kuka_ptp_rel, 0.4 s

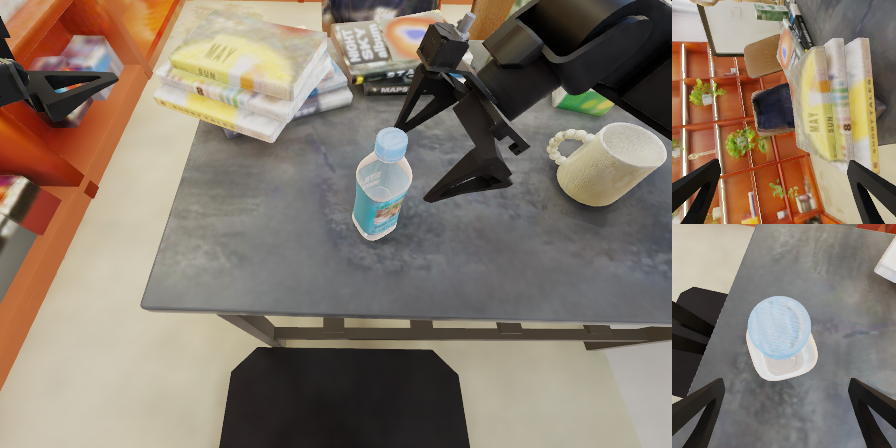R joints -60 41 61 -107 -85 44 70, 442 -65 125, -17 62 -77, 97 24 -2, 99. L joints 22 -71 -8 120 -14 -41 15, 519 269 223, 66 -67 -34, -24 24 -94, 99. Torso joints 140. Base. Camera 216 26 387, 47 0 -88, 1 -100 0

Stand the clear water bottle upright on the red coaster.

R: PTP_REL {A1 -0.02, A2 -2.25, A3 0.63, A4 -0.73, A5 2.60, A6 -2.33, A7 -0.59}
L: GRIP(99.0)
